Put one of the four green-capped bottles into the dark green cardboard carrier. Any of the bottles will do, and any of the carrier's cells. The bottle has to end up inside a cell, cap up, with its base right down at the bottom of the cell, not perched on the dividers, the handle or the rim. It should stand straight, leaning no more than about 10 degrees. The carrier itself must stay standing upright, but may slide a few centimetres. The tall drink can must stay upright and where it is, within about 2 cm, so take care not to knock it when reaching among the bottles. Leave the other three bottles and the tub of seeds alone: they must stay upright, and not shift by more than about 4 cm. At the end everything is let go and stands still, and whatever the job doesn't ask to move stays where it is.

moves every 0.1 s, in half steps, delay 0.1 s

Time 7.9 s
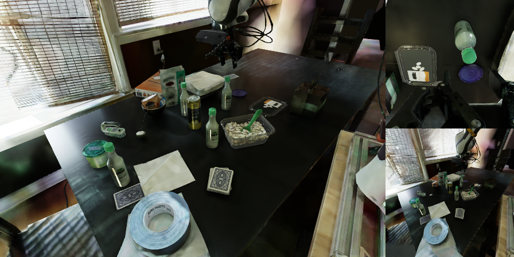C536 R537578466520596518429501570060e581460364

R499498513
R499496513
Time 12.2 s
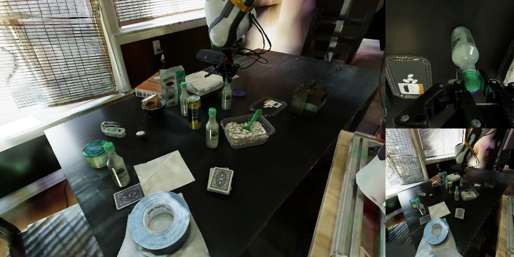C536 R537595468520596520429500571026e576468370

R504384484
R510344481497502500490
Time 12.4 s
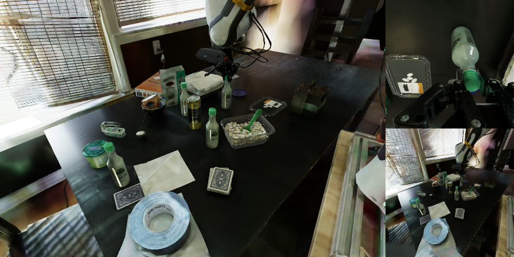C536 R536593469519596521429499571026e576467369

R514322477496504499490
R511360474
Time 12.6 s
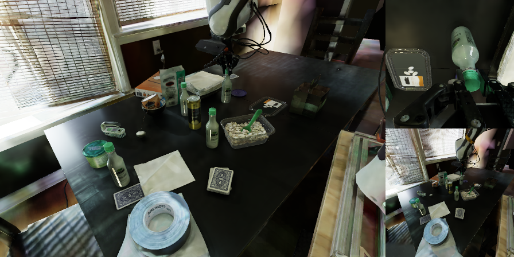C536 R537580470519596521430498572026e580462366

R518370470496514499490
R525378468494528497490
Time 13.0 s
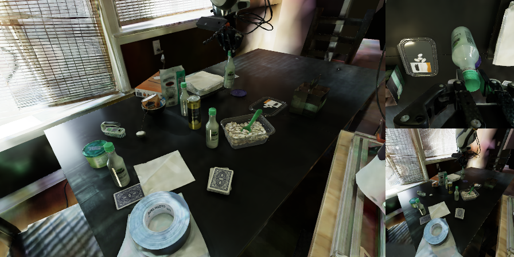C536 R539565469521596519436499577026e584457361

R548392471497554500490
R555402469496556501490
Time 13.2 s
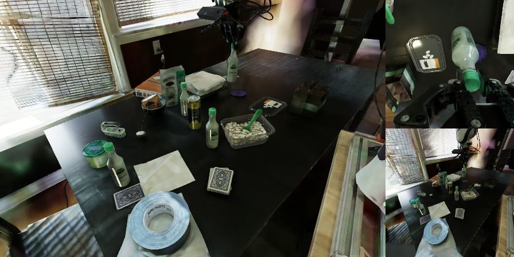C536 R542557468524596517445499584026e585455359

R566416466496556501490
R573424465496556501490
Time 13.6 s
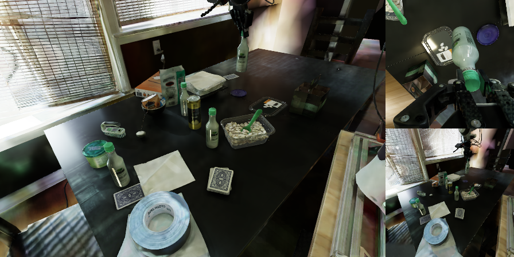C536 R554546467528596509473499596026e589452357

R588458460496558501490
R591468460496558501490
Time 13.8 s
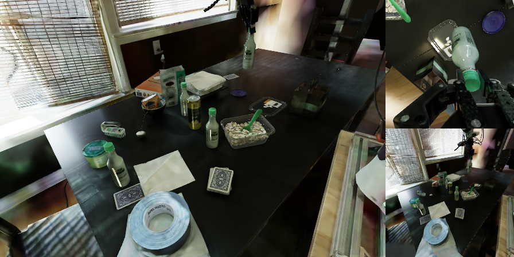C536 R559544466529596506484499599026e590452356

R593476459496556501490
R593482456497556503490
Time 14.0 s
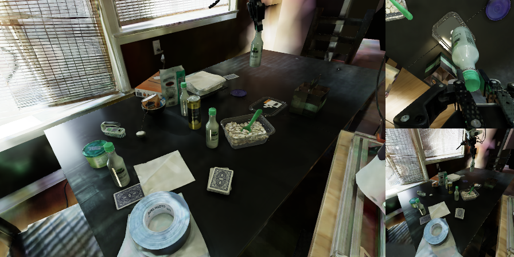C536 R568542466530595501501499600026e593451356

R591486452496556504490
R591488449496558504490
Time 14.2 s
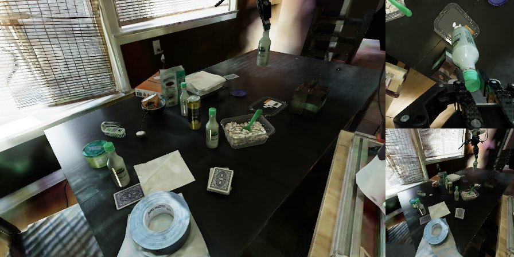C536 R576542465530595497515498599026e594450356

R591488449496558504490
R590488450496556504490
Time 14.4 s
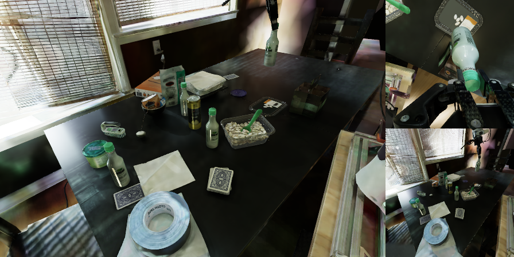C536 R583542464529595493529498596026e596450356

R587488451497556506490
R587488451497556506490
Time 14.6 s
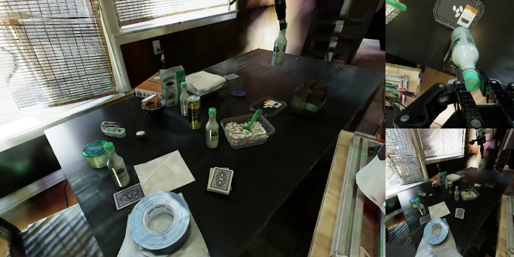C536 R591542463528595489542498591026e598449356

R559486454497542506490
R559490454497534506490
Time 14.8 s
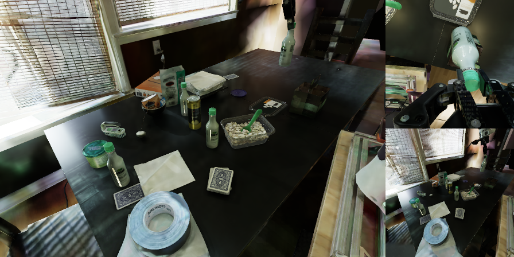C536 R598542462526595486552498585026e600449356

R559492454497530506490
R564496454496528504490
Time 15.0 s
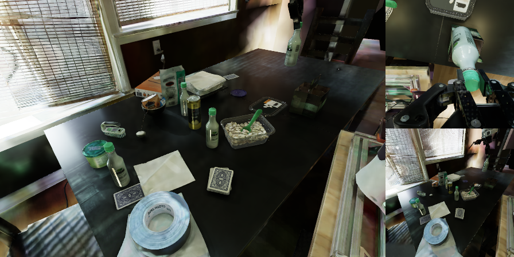C536 R602542461526595485557498582026e601449355

R550494457496522507490
R542500460496514507490
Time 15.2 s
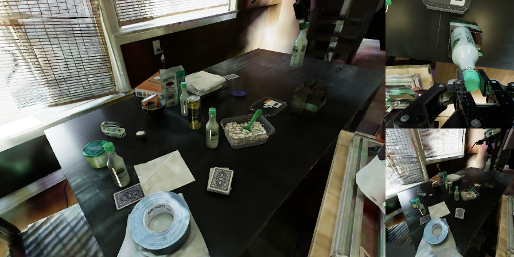C536 R608542460525595483562498579026e602448355

R532504461497510506490
R526506464499506507490
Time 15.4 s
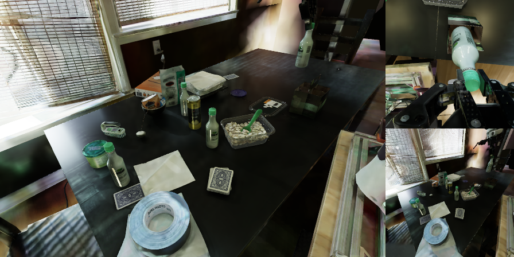C536 R612543459524595482564498577026e603448355

R522506469500504506490
R519504474502502507490
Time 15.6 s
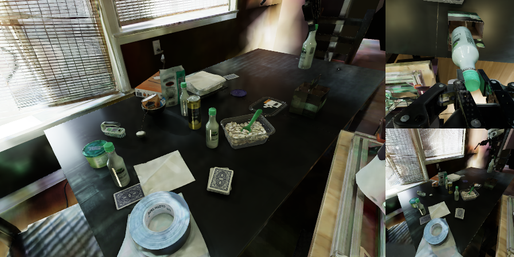C536 R615544458524595480566499575026e604448355

R511500477502500507490
R507500479502498507490
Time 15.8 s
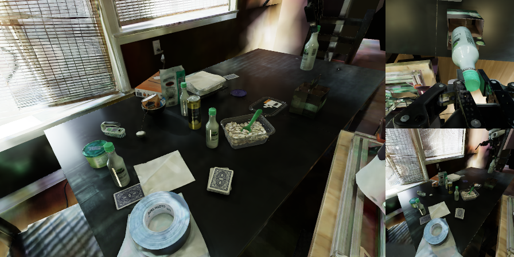C536 R617545457524595480567499574026e605448355

R505502480502498507490
R504506482500498506490
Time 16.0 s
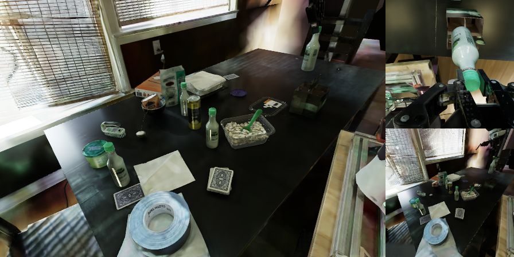C536 R618546457523595480567499574026e605448355

R504508482500498506490
R504508482500496506490
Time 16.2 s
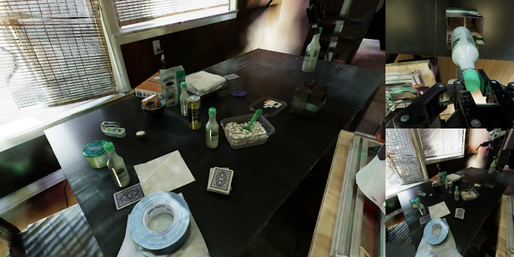C536 R618547456523595479567499574026e605448355

R501504484503496506490
R500500486503496506490
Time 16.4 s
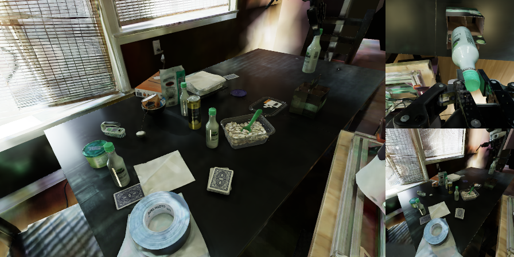C536 R619548456523595480567499574026e605448355

R498496484501496504490
R498492484
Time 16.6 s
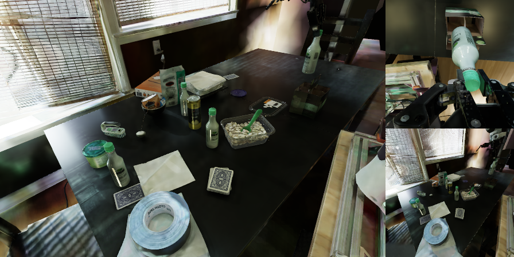C536 R619549456523595480567499574026e605448355

R498490484
R497490486
R497490486
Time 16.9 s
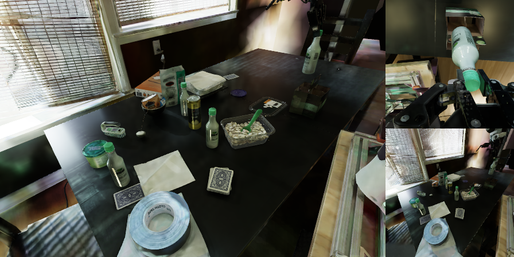C536 R619548456523595480567500575026e606448354

R497492489
R497496492
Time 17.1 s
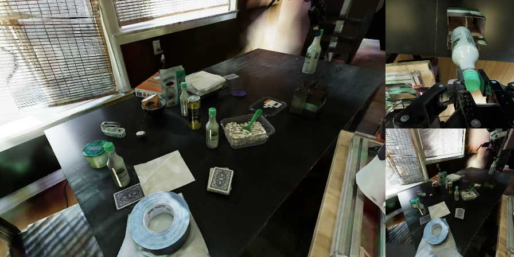C536 R619548455522596480566500575026e606447353

R499498496
hold
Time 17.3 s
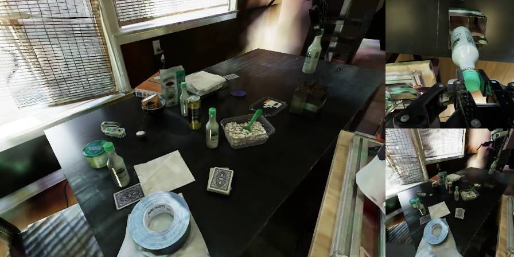C536 R619547454521596481566501575026e607447352

hold
R501502504
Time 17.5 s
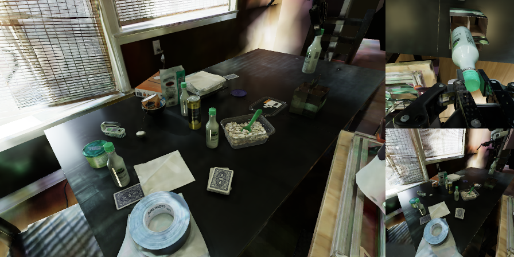C536 R618547454521596481566501575026e607446352

R503502503
R504502504
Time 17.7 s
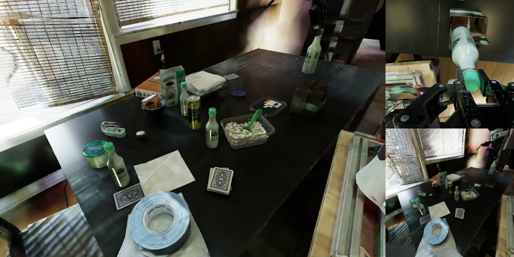C536 R618547454521596481565501576026e607446352

R503502503
R501502504
R501502504
R500502503
R503520503
R506538503500504500490
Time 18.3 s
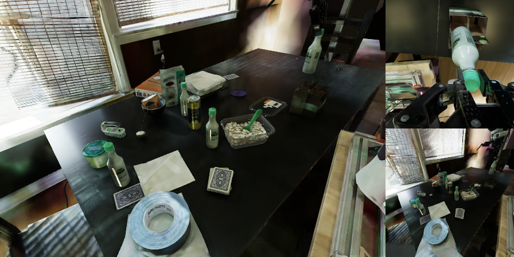C536 R619547454522596481566500576026e607447352

R507558501
R508568500
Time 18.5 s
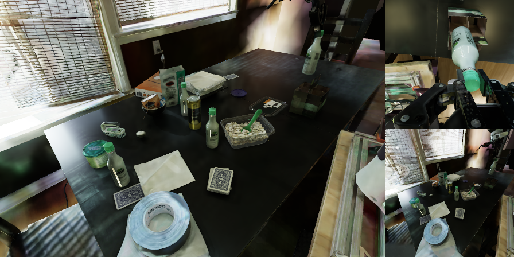C536 R620551454522596481566500576026e606447353

R504558499499506501490
R501550499500506503490
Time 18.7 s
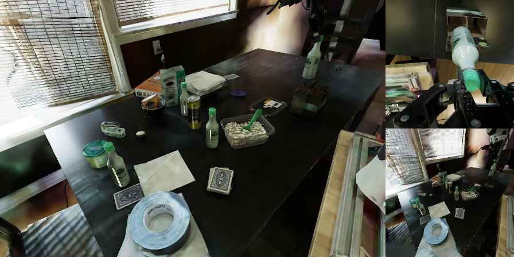C536 R621556454523595481565499576026e605448354

R497542500499506504490
R496536499500506506490
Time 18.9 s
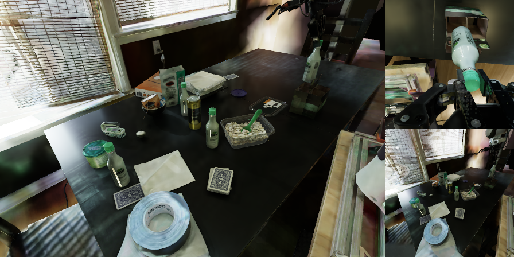C536 R621558454524595481565499576026e605448355

R496532499500506506490
R496528499500506506490
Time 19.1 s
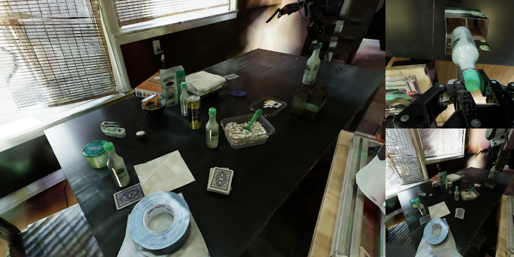C536 R621560454524595481565499576026e604449356

R496526499500506506490
R494524497500506506490
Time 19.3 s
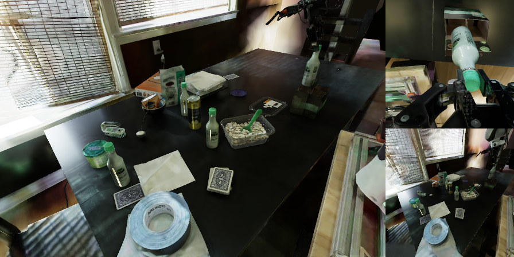C536 R621562454524595481565499576026e604449357

R494524497502506507490
R494524497502508507490
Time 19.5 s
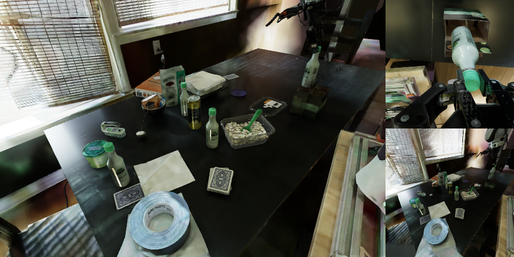C536 R621564454525595481565498576026e603449357

R494520497499508507490
R494514497499506507490
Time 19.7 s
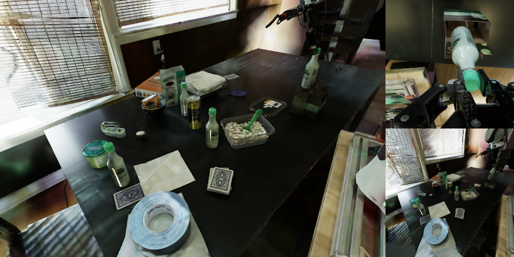C536 R621565454524595481566499575026e603450358

R494508500500506506490
R494506500500506506490
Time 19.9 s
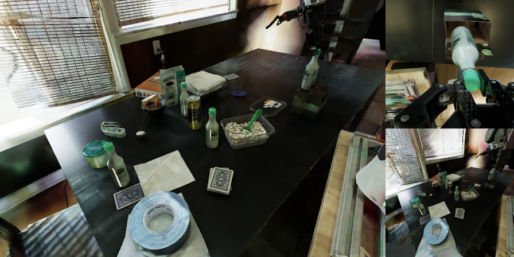C536 R622566454524595481566499575026e603450358

R494504500500506506490
R494504500500506506490
